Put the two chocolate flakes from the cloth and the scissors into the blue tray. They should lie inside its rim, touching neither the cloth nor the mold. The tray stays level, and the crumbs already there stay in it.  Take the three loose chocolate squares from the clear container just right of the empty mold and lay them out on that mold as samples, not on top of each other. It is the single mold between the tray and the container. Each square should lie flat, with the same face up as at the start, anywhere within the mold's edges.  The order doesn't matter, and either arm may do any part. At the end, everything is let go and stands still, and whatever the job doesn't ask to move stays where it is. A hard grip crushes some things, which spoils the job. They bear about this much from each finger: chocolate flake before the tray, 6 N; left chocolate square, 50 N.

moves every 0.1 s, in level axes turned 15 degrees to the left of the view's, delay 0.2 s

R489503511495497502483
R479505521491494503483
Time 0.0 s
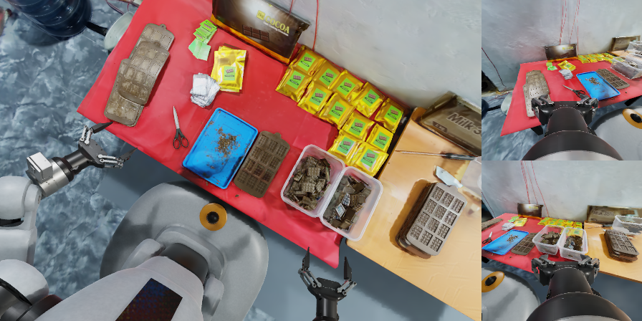C552 R541707356542557571586499450102e434667258 L428711472572559537548497412102e336675359

R475501528491492503487e534494481
R475503528491492503479e576455451
R472506529490490503482
R466513523487489504487e624425464
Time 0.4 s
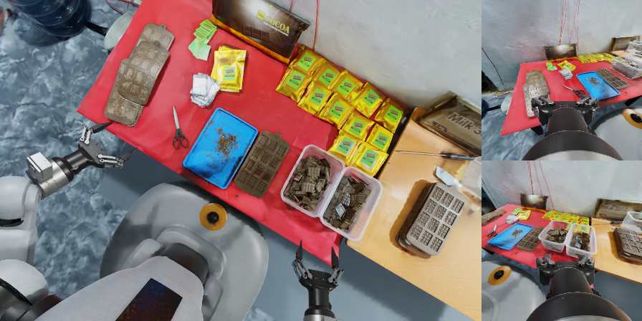C552 R535707364535567566589498455081e452660251 L428711472572559537548497412102e336675359

R466513522487489504479e623438495
R468512524487489504482
R473509522489490503487
R477507524490490502479
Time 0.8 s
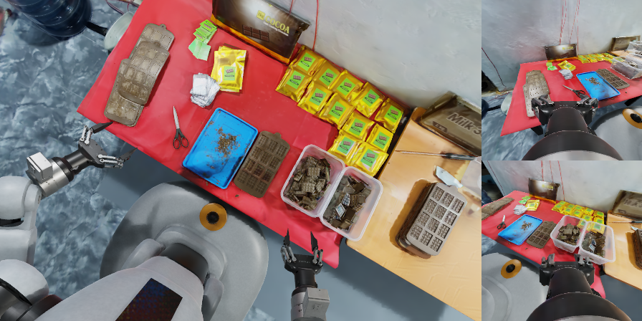C552 R523713374522580556594498466054e495638244 L428711472572559537548497412102e336675359

R476508526489491503482e633377621
R485509518488492501488e608381626
R480510524486491502500e602379651
R474513530482488502500e605368681
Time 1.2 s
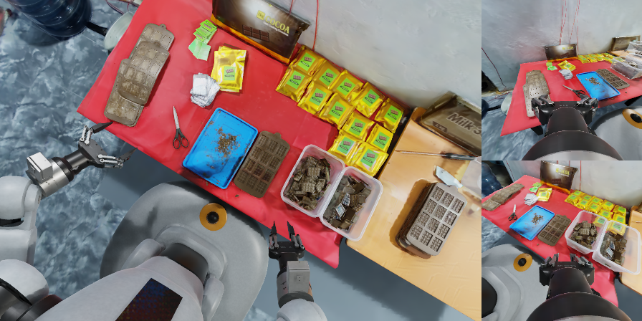C552 R515715381513585551597500475034e523631257 L428711472572559537548497412102e336675359

R475514529481487501500e602361688
R472519532476483498500e600351715
R471523533472480495500e594342738
R481521523473480492500e585332727
